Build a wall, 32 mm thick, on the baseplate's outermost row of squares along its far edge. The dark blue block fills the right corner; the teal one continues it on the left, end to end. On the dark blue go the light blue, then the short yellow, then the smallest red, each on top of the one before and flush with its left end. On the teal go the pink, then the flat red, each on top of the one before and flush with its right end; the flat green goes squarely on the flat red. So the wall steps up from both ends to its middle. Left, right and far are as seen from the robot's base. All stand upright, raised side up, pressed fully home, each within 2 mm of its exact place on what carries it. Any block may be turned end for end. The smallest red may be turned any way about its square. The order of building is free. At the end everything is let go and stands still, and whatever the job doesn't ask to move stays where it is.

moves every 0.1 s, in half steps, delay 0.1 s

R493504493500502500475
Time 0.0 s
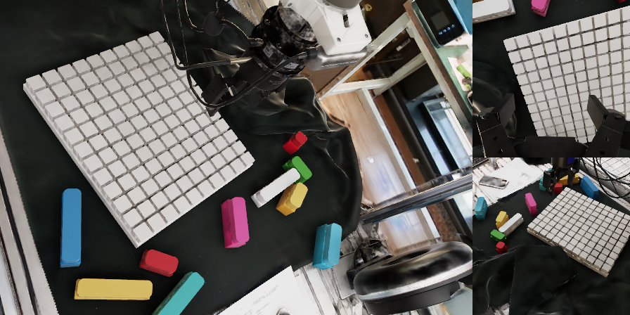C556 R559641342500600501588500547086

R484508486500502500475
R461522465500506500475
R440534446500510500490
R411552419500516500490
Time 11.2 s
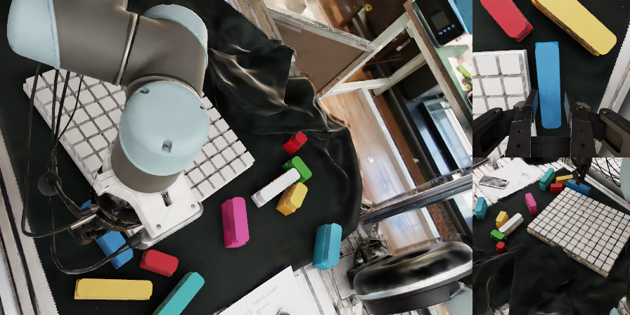C556 R518676291499600500578501562036

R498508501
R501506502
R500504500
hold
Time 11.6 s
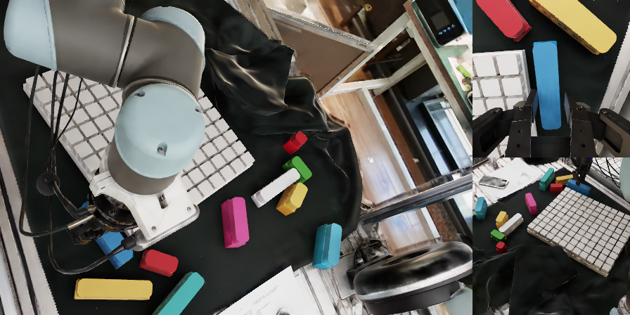C556 R518677292500600500579500561036

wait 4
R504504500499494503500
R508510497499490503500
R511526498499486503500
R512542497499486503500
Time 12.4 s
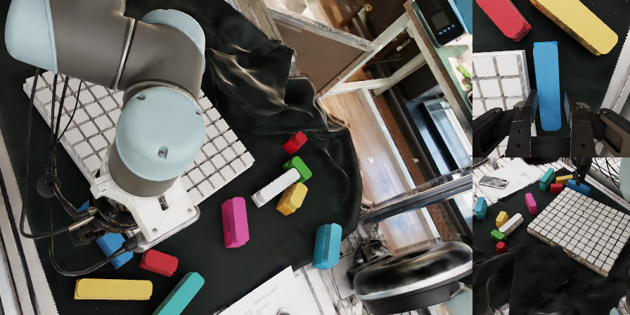C556 R518678291499600500577501563036

R509544499500488500500
R506540498500492500500
R504530500
R503520501
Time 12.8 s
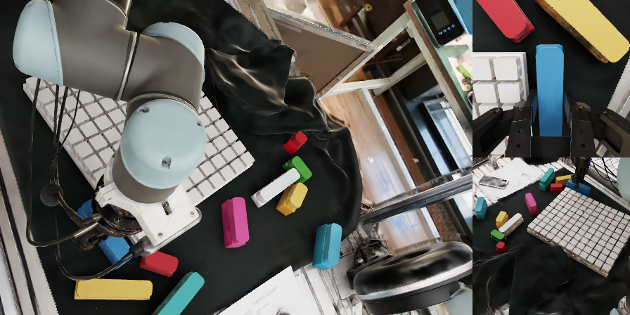C556 R519682291499600500575501567036

R503512501
R503508501
R503504501
hold
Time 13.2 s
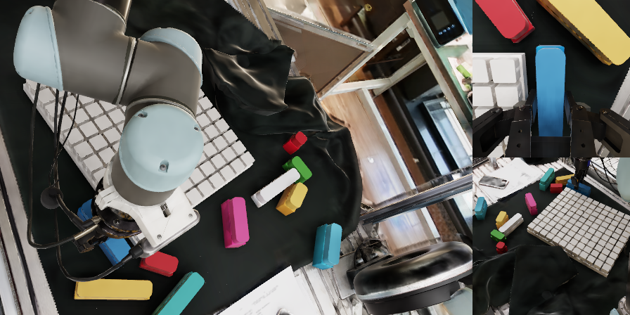C556 R519684291499600500574501567036

R501502502500500500464
R500502500500502500464
R500500500500502500464
hold
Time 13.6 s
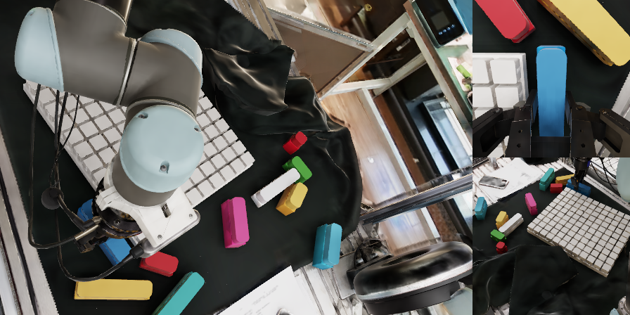C556 R519684291499600500574501567024

R500500500500502500476
R500500500500502500476
R500500500500500500476
hold
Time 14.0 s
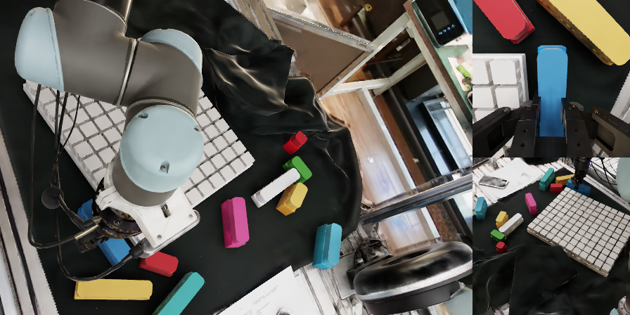C556 R519684291499600500575501566024

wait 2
R500490500
R500480500
R500462500
R500444500
R499442498
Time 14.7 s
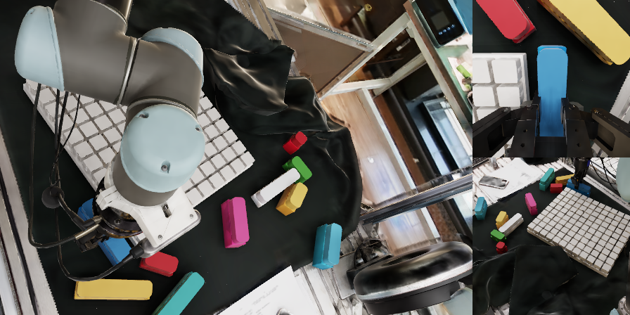C556 R520682291499600501575500567024

R499446498
R499460498
R499470498
R499480498
